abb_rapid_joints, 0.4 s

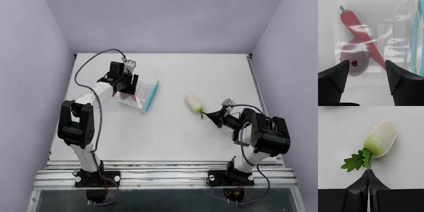R joints -16 95 13 59 -64 -18, 301 -234 61, 62 76 -17, 77 -63 -3, 1. L joints -14 103 73 -17 4 3, 445 183 102, 63 -24 -74, -34 -94 2, 65. Camera -170 29 967, 50 -1 -86, -1 -100 0
T_ROB_R: MoveAbsJ [-15.5,94.7,13.5,59.5,-64.5,-18.2], vmax, fine, tool0;
T_ROB_R: g_MoveTo 1.2;
T_ROB_L: MoveAbsJ [-14.1,103.3,72.7,-17.3,4.5,3.5], vmax, fine, tool0;
T_ROB_L: g_MoveTo 64.6;

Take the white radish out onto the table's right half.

T_ROB_R: MoveAbsJ [-24.6,94.8,20.3,43.7,-68.5,-28.5], vmax, fine, tool0;
T_ROB_R: g_MoveTo 0.0;
T_ROB_L: g_MoveTo 64.5;
